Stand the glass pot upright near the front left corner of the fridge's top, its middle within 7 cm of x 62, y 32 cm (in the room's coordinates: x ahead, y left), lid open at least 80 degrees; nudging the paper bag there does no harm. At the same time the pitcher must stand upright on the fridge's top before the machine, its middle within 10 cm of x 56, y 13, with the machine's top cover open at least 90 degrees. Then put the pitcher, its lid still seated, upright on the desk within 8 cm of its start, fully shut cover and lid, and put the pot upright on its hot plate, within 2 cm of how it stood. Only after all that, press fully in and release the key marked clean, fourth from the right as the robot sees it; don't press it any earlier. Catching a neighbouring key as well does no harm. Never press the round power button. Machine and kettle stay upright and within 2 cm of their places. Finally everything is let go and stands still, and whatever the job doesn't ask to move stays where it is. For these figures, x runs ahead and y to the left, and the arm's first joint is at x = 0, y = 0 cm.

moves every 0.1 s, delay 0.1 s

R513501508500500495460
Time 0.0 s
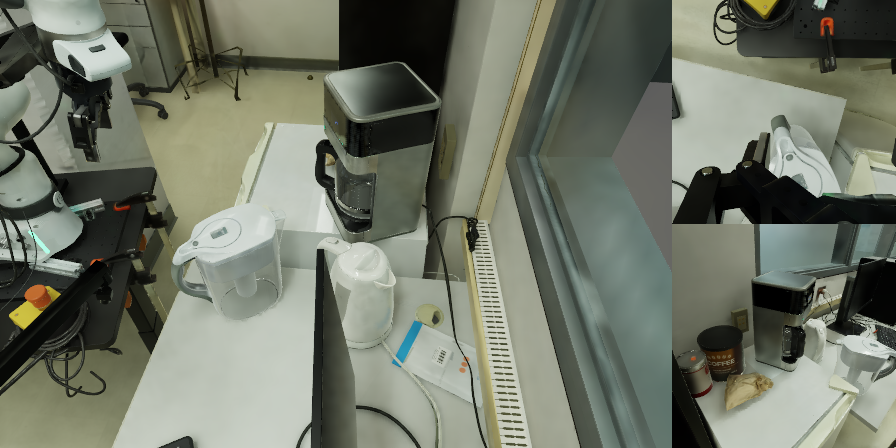C545 R396617415482598503489495599088e292545445

R526502516499500490460
R538504523499500485460
R530503522499501488460
R530503524500501487460
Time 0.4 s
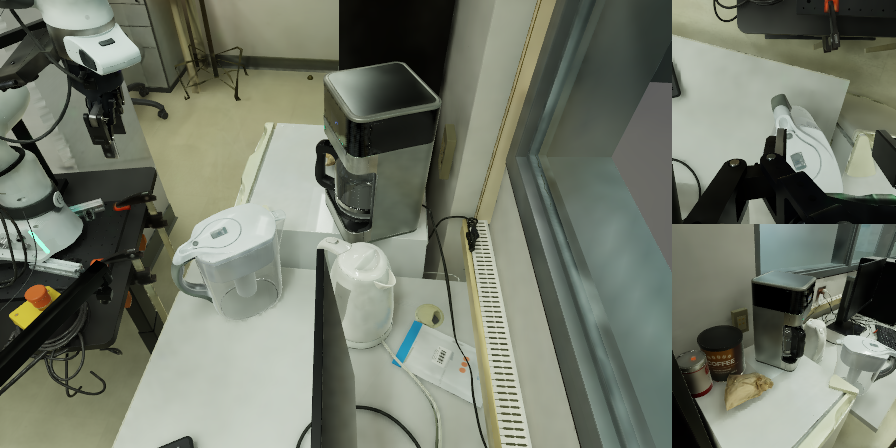C545 R403618418490600502487497599061e293545445

R532502525500502485460
R537501528501502483460
R538501530501502482464
R539501532501502482474
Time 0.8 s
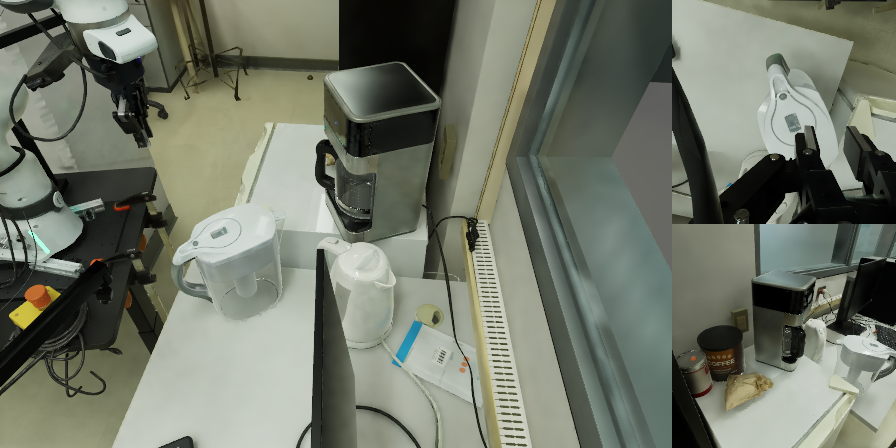C545 R416619425506600501487500599017e292545445

R539501532501502482484
R526500524501502487494
R526500524502501487500
R530499525502501485500
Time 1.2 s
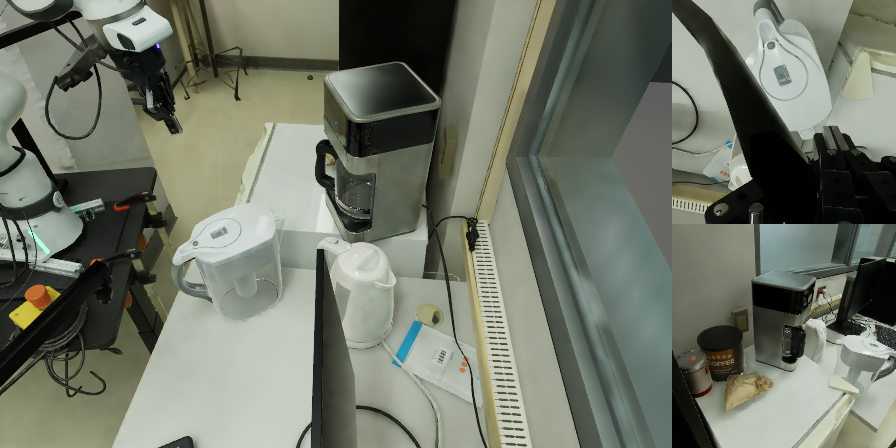C545 R425619432520598500487503599000e292545444

R536499529502501483500
R538500532503501482500
R539501533503501482500
R539501531503501483500
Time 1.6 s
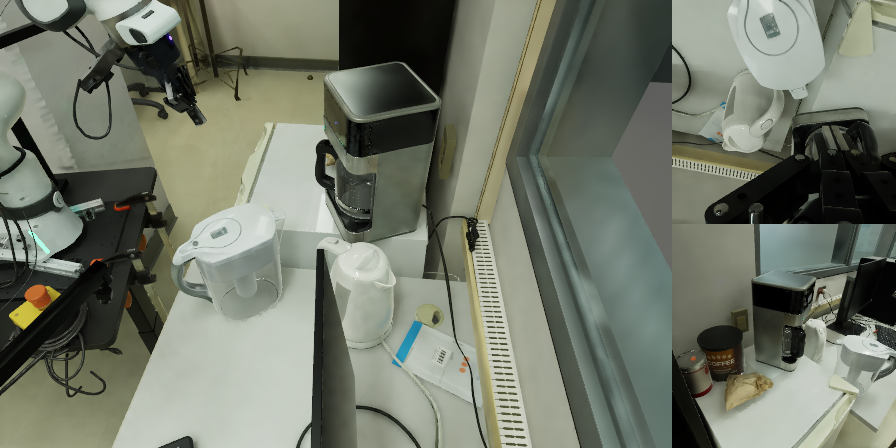C545 R437618441538592501487504599000e294545444

R540501531503501483500
R541501532504501483500
R539501530504501484500
R538500531504500483500
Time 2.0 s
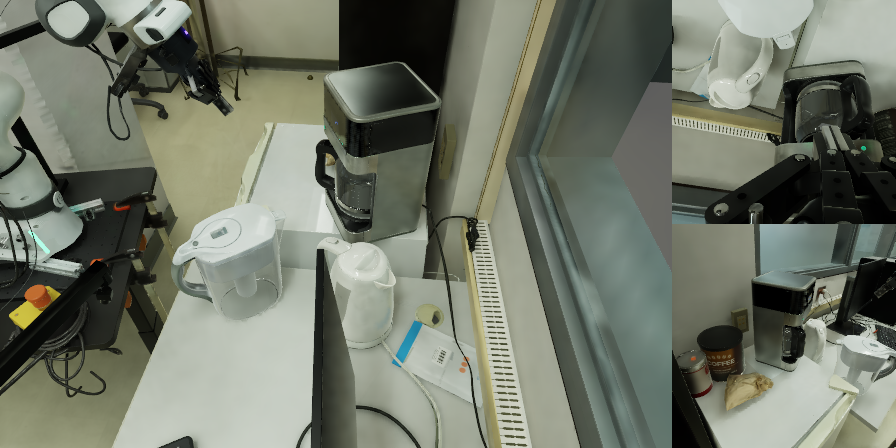C545 R449618450554584503487504599000e298543445

R539499531504500483500
R536499529504500484500
R536500530505500484500
R534499528505499484500
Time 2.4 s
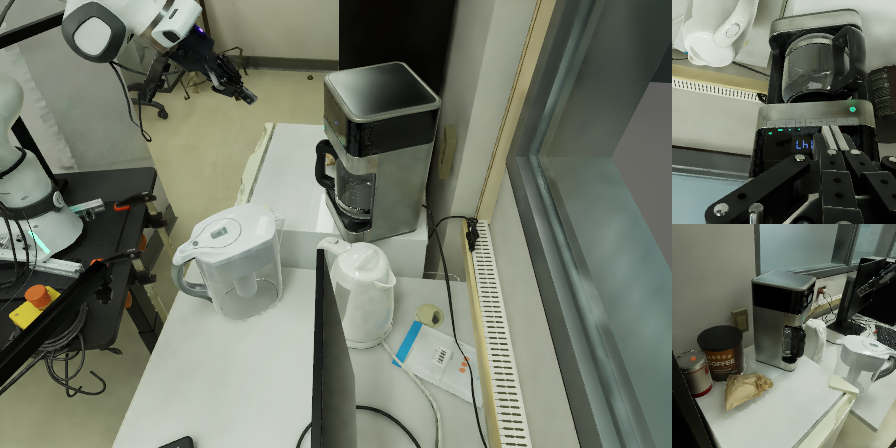C545 R460617458568573506486504599000e306541446

R532500526505499485500
R524500519504500489500
R520500517504500491500
R518498514504500492500
